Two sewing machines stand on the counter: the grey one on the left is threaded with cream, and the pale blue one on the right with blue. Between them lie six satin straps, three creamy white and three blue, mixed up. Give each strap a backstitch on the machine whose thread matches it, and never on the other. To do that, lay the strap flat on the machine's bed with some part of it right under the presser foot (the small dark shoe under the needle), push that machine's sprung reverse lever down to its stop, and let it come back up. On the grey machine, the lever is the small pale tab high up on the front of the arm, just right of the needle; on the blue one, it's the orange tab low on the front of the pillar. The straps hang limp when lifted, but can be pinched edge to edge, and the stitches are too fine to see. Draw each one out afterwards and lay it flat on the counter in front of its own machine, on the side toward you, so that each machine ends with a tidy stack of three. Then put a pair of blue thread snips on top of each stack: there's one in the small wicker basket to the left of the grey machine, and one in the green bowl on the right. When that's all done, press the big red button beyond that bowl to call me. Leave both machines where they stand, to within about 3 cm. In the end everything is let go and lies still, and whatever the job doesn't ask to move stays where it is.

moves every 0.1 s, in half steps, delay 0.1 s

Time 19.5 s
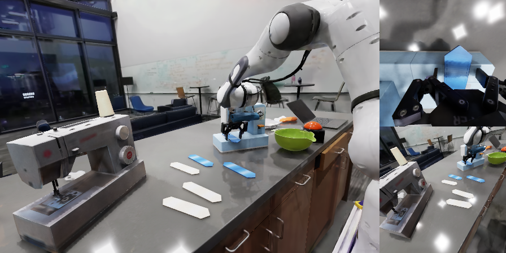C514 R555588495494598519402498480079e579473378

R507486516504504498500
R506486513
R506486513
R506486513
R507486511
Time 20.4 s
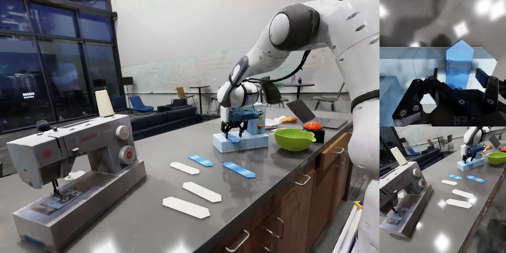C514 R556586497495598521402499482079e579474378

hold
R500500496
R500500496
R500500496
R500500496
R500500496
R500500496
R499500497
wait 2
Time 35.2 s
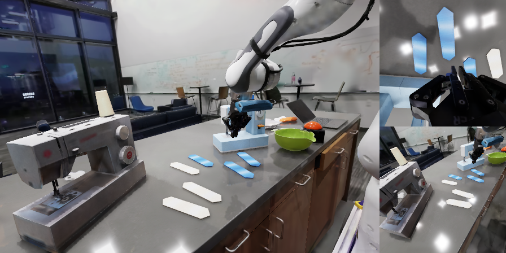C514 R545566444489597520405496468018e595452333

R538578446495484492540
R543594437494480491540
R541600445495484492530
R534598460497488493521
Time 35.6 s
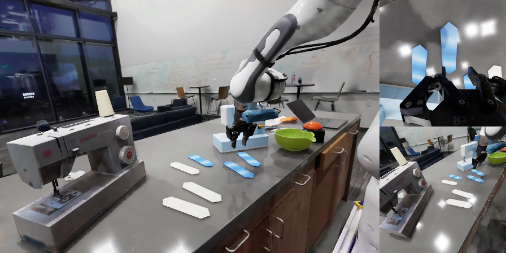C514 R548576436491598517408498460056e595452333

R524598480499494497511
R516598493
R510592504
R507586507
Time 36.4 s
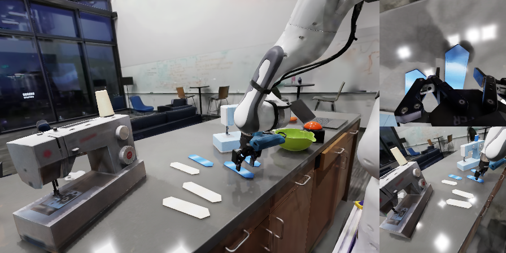C514 R553599431492598516410499457072e588455345

R495524509
R495516509
R495510509
R493506507
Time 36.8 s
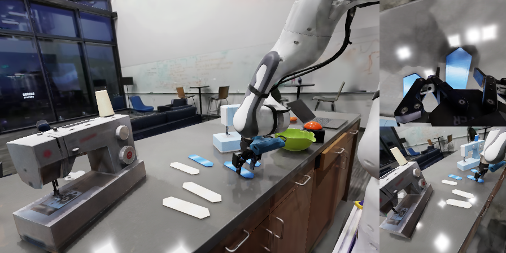C514 R553602431492598516410499457072e586456348

R493506507
R495506509
R496506507
R499504506
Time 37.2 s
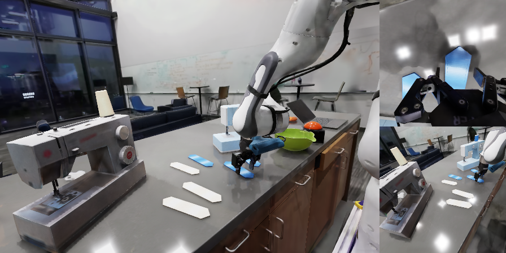C514 R552603431492598516410499456072e586456349

R500502504
hold
hold
hold
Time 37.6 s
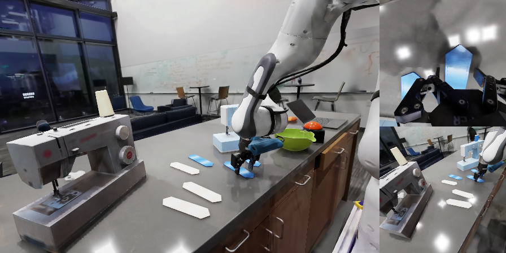C514 R552603432492598516410500456072e585456350

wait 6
R502502497
R502504497
R502504497
R501504498
R501504498
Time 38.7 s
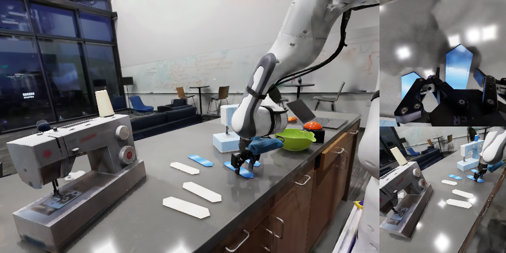C514 R552603432492598516410500456072e585457350

R501504498
R501504498
R499504497
R499504497
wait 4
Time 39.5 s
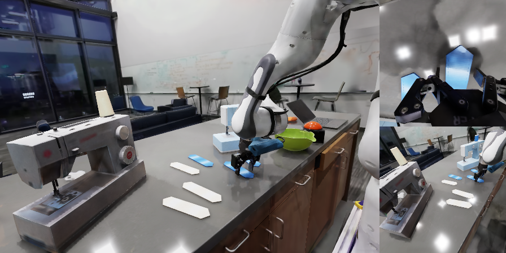C514 R552604432492598516410500456072e585457350

hold
R500500500
R500502500
R500504500500500500460
R500504500500500500460
R500502500500500500460
R500506496498500499460
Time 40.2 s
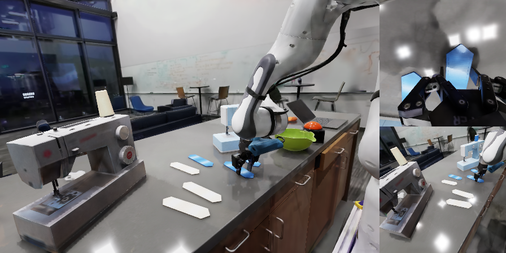C514 R552604433492598517410500456054e585457350

R503508492497498498460
R503508492497498498460
R503508492497498498460
R503508492
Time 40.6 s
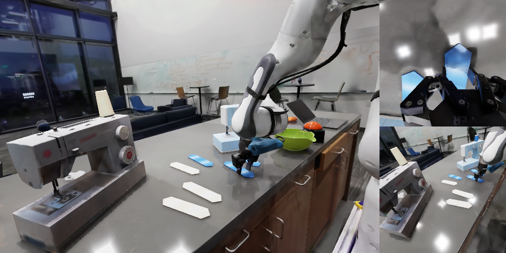C514 R552603433492598517410500456049e585456350

R503508492
R503508492
R503508492
R503508492
R503508492
R503508492
R503508492
R503508492
R503508492
R503508492
R503508492
R503498492
R503488492497502498490
R503468492
R503450492497506498490
R501408494498510499490
R504372498501514498490
R502334508503518499490
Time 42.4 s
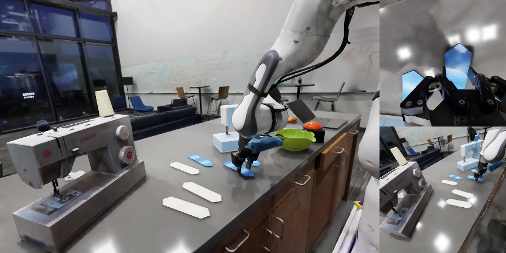C514 R551600432492598516409500458049e587455346

R503310518503520499490
R495314546504522500490
R487330570504524498490
R475364609505524496490
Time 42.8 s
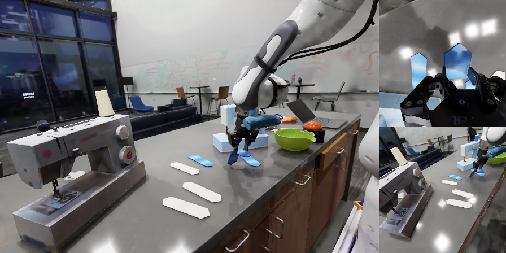C514 R548577435491598517406498465049e595452334

R465392641503524495490
R475422663501526494490
R488444679500526493490
R527470681498520492490
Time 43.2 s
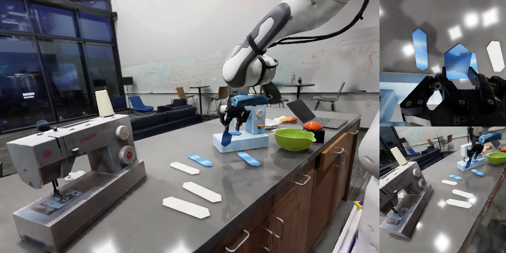C514 R542560451491597521403497474049e593453337

R559484678498514492490
R583494655497510493490
R592498629496506495490
R574494593496504495490
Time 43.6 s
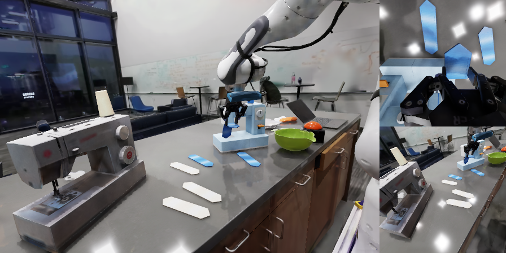C514 R549560473495598521402499481049e587457351

R556490565
R532482539
R517478522
R512476515
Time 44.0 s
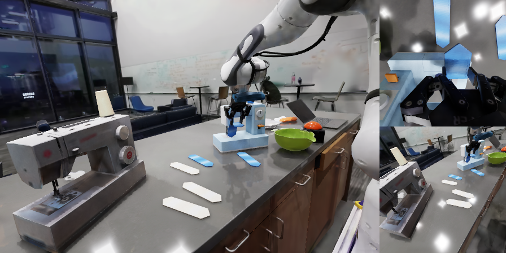C514 R556562482496598521402500482049e586460358

R513476510
R513478510
R513478510
R513480510
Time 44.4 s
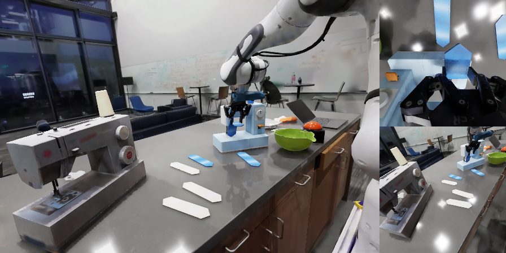C514 R556561482496598520402500482049e586460359

R512488507
R507496504
hold
hold
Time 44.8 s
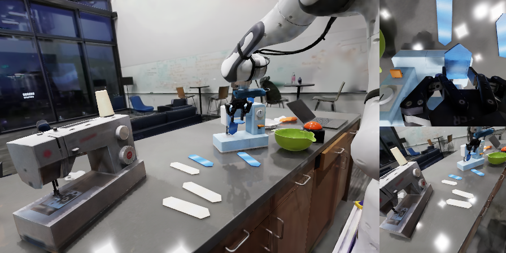C514 R558558484497598520402500482049e586460359

hold
hold
hold
hold
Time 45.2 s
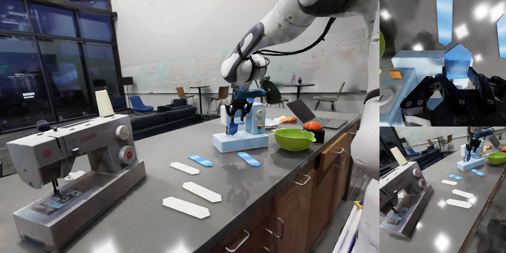C514 R558559484497598520402500482049e586460359

hold
R498508499
R497518498
R497544493
R496568491
R498582485
R498590477
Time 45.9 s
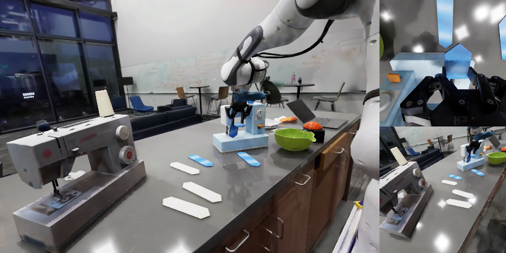C514 R558564483498598518402501482049e585461361

R499586471505498503490
R499580464505498503490
R499566476505500503490
R496556488505500503490
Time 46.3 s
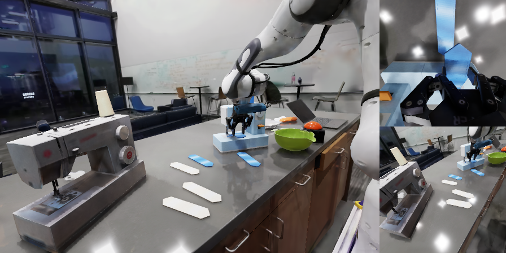C514 R558577480498598518402501482049e584463364

R490538520505500503490
R485526543505500503490
R483518562
R483514574
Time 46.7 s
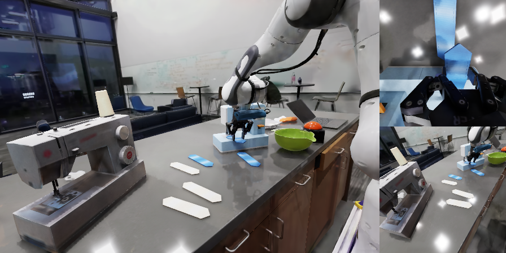C514 R558583481497598518402500482049e582465367

R484514575
R486516572
R489514559
R490512550
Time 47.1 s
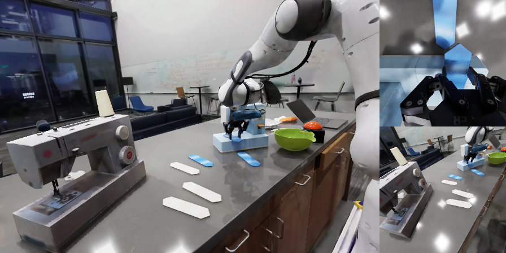C514 R556584491497598521402501482049e580469373

R493508534
R495504520
R496502510
hold
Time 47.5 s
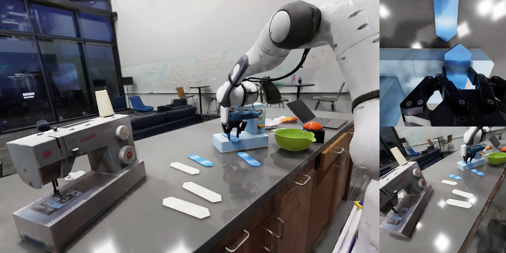C514 R555586496497598521402501482049e579473377

hold
hold
hold
hold
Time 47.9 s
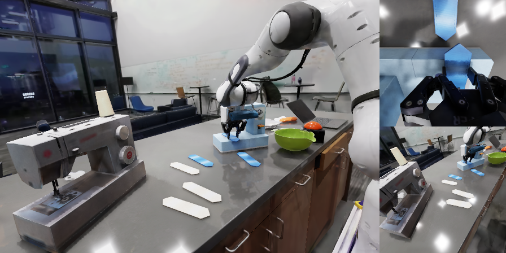C514 R555585496496598520402500482049e579473377

R499500497500500500523
R499498497500500500523
R499496497500500500523
R501494498500500500516
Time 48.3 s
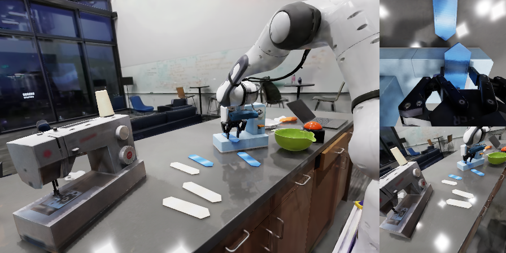C514 R555585496496598520402500482061e579473377

R501484494502500501506
R503474492
R514448485506500501500
R527424479511500502500
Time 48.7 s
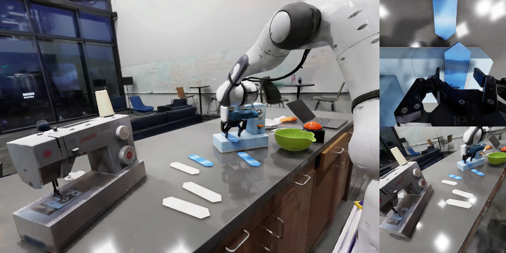C514 R555584497496598521402500482072e580472377

R561412481513500501500
R593410480516500501500
R625420488518500502500
R644430495520500503500
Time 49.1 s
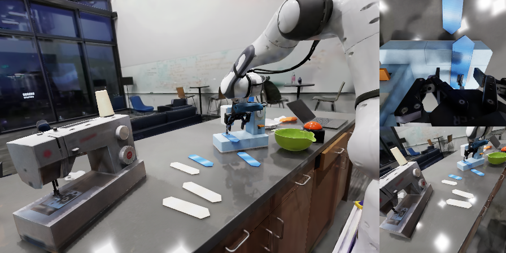C514 R562573498495596526402500482072e583468372

R638458505517500503500
R625480514513500501500
R589502515509500501500
R559516515506500499500
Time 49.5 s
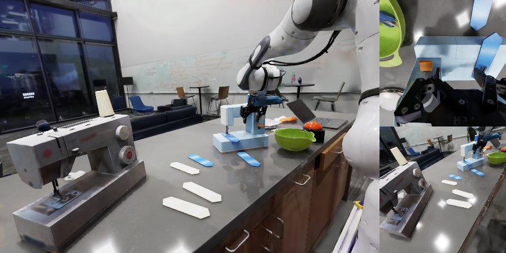C514 R582566500493595531402499482072e590465369

R527528514
R509534515506500499500
R502534515507500497500
R500530514507500497500
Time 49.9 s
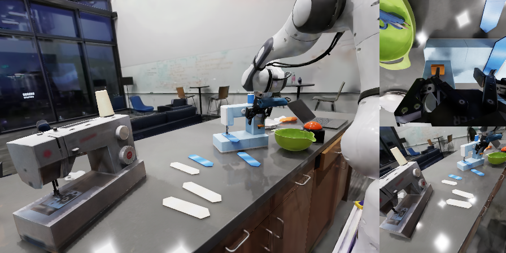C514 R588570501493595531402499481072e591465370

R500526512506500499500
R498524511507500500500
R501522510507502500500
R501526510507502500500
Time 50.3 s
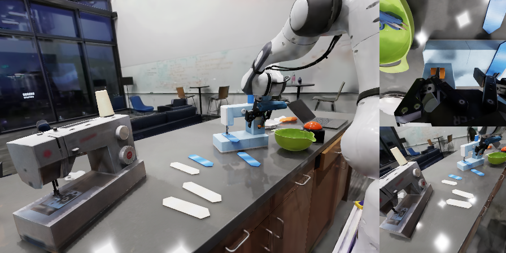C514 R587573501493595531402499481072e591467372

R500532507506500499500
R501536506506500499500
R501530506507500497500
R501524506507500497500
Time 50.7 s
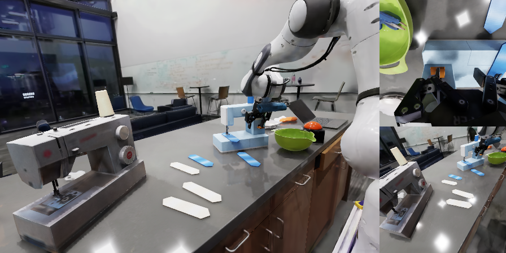C514 R587575502493595531402498481072e590467373

R502518504506500499500
R501516503
R501516503
R501516503
